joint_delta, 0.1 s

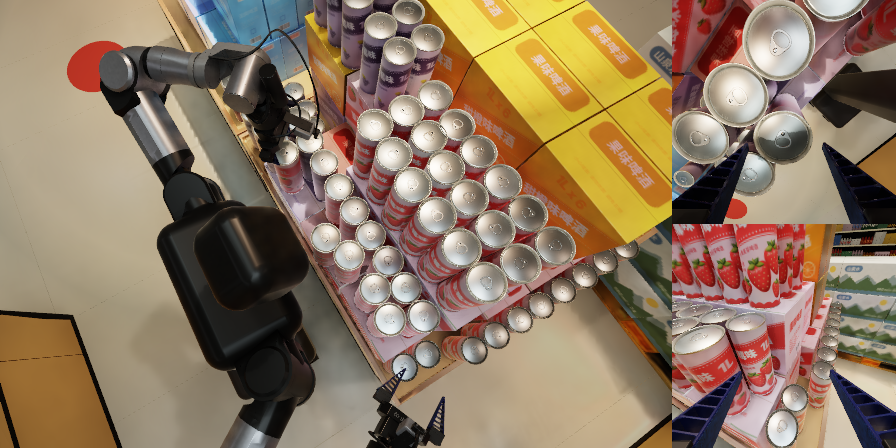R joints 75 -51 -51 -126 11 -43 -11, 245 -401 226, 88 40 -24, 42 -91 0, 103. L joints -102 115 -68 -130 121 88 91, 245 294 248, 11 -12 -99, -72 -70 0, 90. Camera 132 -195 1145, 14 25 -96, 87 -50 0

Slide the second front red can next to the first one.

L496496505506503505499502
